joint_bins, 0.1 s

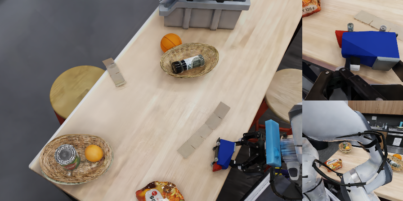R joints -35 -14 -43 -169 50 121 26, 210 -169 27, 65 48 -59, 60 -80 0, 74. Camera 148 269 997, 36 -35 -87, -70 -72 0

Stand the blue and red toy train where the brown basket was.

128 129 128 128 128 128 128 97
